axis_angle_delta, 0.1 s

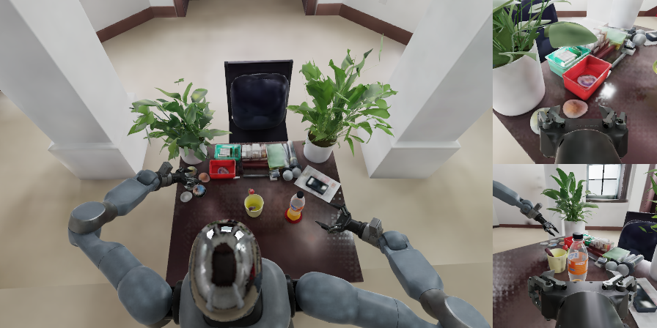R 357 -367 202, 61 72 -34, 76 -65 0, 102. L 645 209 80, 44 -59 -68, -80 -60 0, 81. Camera -92 -40 1299, 55 -1 -84, -5 -100 -2

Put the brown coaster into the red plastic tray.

right position: 0.0 0.0 0.0; gripper: 10.3
left position: 0.4 0.9 -1.5; rotation: -0.03 0.02 -1.00 1.4; gripper: 8.1
